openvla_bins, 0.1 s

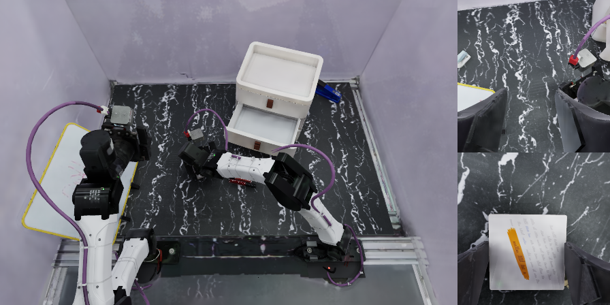R -99 45 1073, -21 -19 96, 93 -36 13, 77. L -250 -44 780, 13 -66 74, 99 12 -7, 54. Camera 975, -1 -50 -87

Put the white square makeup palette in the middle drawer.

134 120 111 131 130 135 173 128 128 128 128 128 128 152
